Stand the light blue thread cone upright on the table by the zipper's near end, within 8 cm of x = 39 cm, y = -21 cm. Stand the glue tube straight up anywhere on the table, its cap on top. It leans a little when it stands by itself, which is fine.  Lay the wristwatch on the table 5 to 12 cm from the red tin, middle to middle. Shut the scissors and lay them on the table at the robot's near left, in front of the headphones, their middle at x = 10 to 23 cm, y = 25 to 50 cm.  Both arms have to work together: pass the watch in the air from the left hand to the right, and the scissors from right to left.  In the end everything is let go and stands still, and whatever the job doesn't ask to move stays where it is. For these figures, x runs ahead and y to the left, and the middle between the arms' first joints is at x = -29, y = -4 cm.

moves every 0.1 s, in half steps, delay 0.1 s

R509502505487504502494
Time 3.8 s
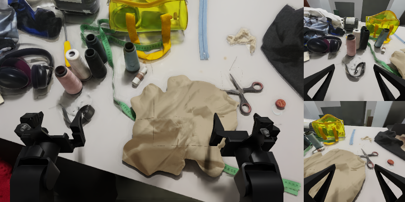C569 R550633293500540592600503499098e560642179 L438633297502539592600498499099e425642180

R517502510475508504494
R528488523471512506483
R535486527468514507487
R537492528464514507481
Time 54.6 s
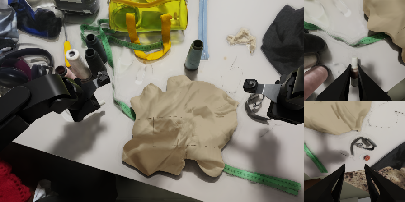C569 R579637298514599506537490592049e615570234 L456652307528594517551500414015e387589246

L479538497
L480536502497496505500
L485526503498498503490
L489516503500500504504
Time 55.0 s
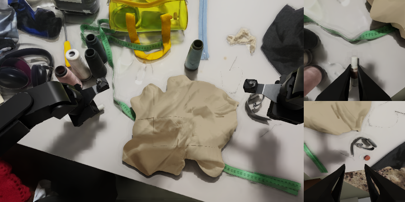C569 R579637298514599506537490592049e615570234 L454657306528595517551500414015e387590245

L492510502
L494508503
L494506503499500502517
L494508503499498502516
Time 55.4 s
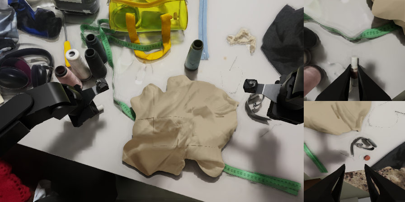C569 R579637298514599506537490592049e615570234 L454657306527595516551500414020e387590245

L494504503499498502511
hold
hold
hold
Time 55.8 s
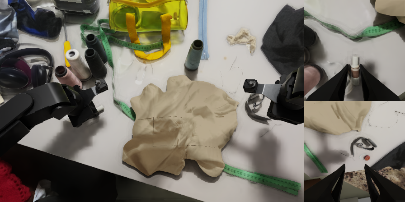C569 R579637298514599506537490592049e615570234 L453658306526595516552500414030e388590246

L502500501494500510500
L502500501487500523500
L511498504483502529500
L514498504480500530500
L516498505479500532500
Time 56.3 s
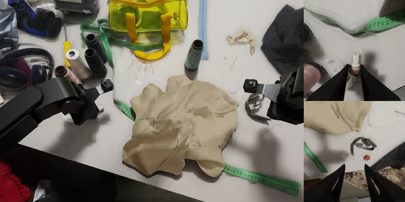C569 R579637298514599506537490592049e615570234 L451659305505600504552501414030e394589251

L515496506480502535500
L514496508481500533500
L513496505480500530500e569460553
L510496506488500516500e544464537
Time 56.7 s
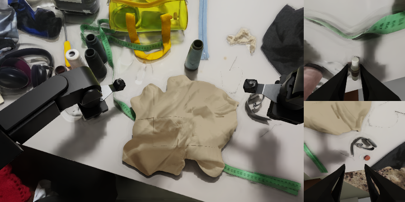C569 R579637298514599506537490592049e615570234 L453659305481597488552499414030e404586259

L502498508499502509500
hold
hold
L503500499500500500479
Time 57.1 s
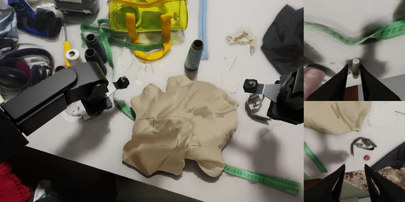C569 R579637298514599506537490592049e615570234 L453658306479597488552501414030e408583262

L501502498500500500479
L501502498500500500489
L502502497500500500494
L503500499500500500494
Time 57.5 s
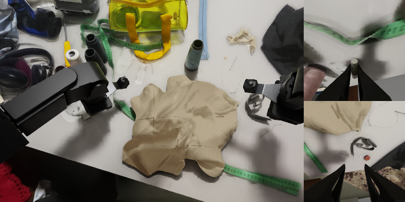C569 R579637298514599506537490592049e615570234 L453658306479597489552501414016e408583262

L504502498498502499494
L504494498504502489504
L504486500513500477500
L499478497519500467490
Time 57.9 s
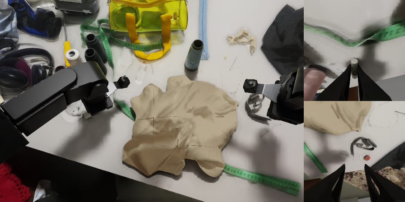C569 R579637298514599506537490592049e615570234 L455658307486599492551500414016e404582261

L488474497521500464490e423472469
L488474497524500463504e425474466
L491478492523502465500
L498476496525502461500
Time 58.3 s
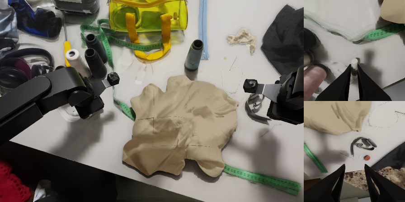C569 R579637298514599506537490592049e615570234 L455654308514599509552501415015e393581254

L495480493524502458500
L491478495523500460500
L490476497525500461500
L495478497525500461500
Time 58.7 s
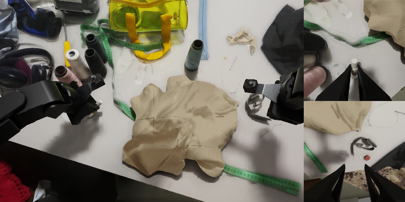C569 R579637298514599506537490592049e615570234 L456651308542587526552501414015e383583245

L492480493523500460500
L490484497523500460500
L488486497522500462500
L486492501524498463500
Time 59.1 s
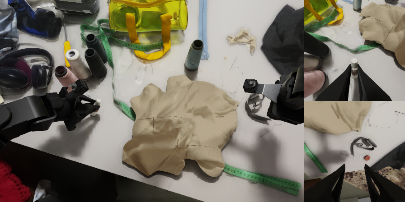C569 R579637298514599506537490592049e615570234 L459647307570560540549500413015e377588236

L480500507524496463500e489532463
L474508506520494465500e494536466
L476510509518494464500
L486506508519498467500
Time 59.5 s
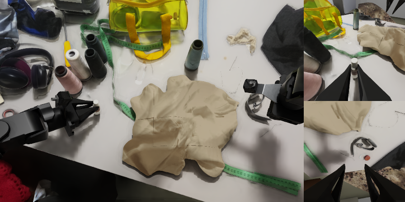C569 R579637298514599506537490592049e615570234 L456647306582532548550501413015e377593231

L493506512518496469500
L502504508509498480500
L502506504
L500496507
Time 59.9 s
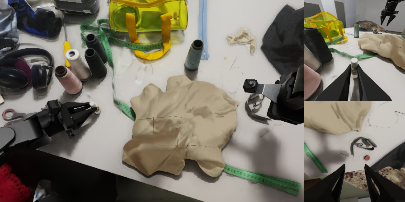C569 R579637298514599506537490592049e615570234 L456649307584520550551500414015e378597230

L500492507
L500492507
L500492507
L501492505
L502496504
L503496502
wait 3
L502502501
L502506501
L500510500
L498512499
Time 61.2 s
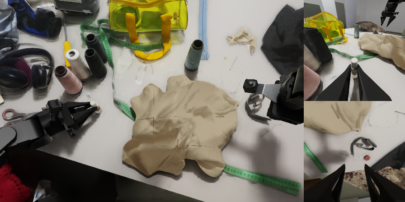C569 R579637298514599506537490592049e615570234 L456649307584519550551500414015e378597231

L497512498
L497512498
L497510498498500503490
L497510498
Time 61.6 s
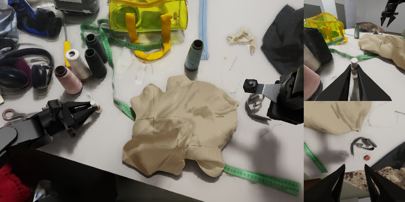C569 R579637298514599506537490592049e615570234 L456649308585518550551500414015e379597231

L498510496499500502531
L498508496499500502531
L497508498499500502523
L501504498499500502505
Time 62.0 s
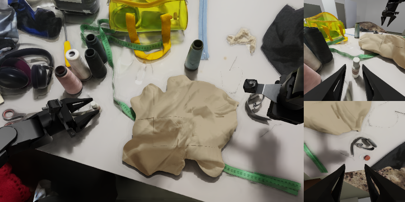C569 R579637298514599506537490592049e615570234 L455649308584519551551500414044e379597231

L499504497
hold
hold
L491492492
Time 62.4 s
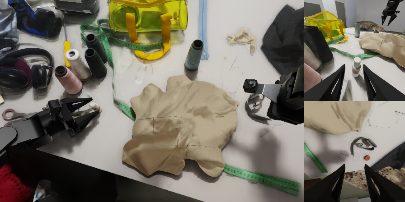C569 R579637298514599506537490592049e615570234 L455650308584519551551500414045e378597230

L482486487
L471474483
L458468480
L455462478
L459456479
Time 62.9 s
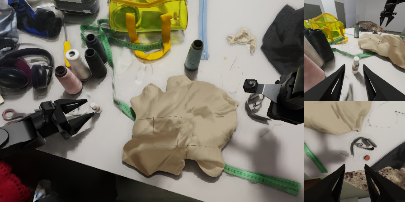C569 R579637298514599506537490592049e615570234 L451646305584520550551500414045e374593228

L465450480
L467450481
L477466487
L488480493
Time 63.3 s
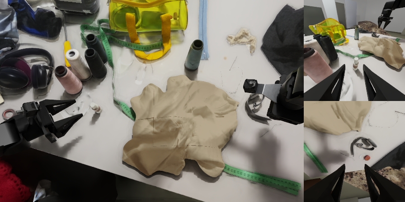C569 R579637298514599506537490592049e615570234 L446638302584520550551501414045e370589224

L495492497
L495492497
L495492497
L495494497
L492494498
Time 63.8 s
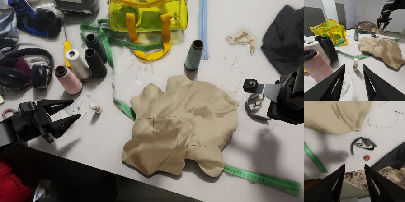C569 R579637298514599506537490592049e615570234 L446638302584519550551501414045e369588223

L491496499
L494498499
hold
hold
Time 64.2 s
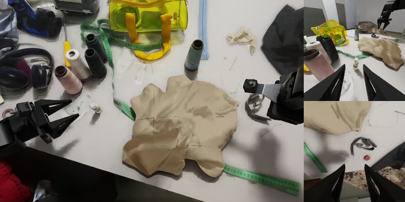C569 R579637298514599506537490592049e615570234 L445637301584520550551501414045e368588223

hold
hold
hold
hold
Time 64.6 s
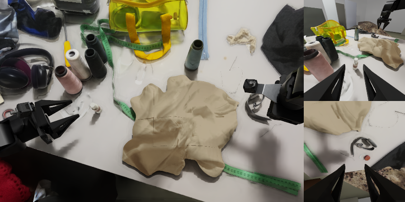C569 R579637298514599506537490592049e615570234 L445637301584520550551501414045e368588223

hold
hold
hold
hold
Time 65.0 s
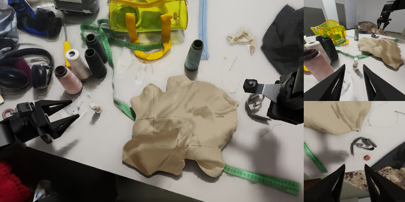C569 R579637298514599506537490592049e615570234 L445637301584520550551501414045e368588223

hold
hold
hold
hold
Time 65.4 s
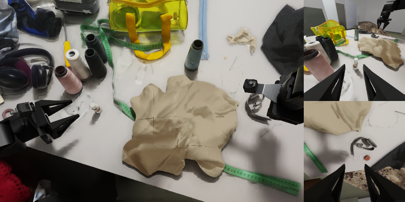C569 R579637298514599506537490592049e615570234 L445637301584520550551501414045e368588223

done
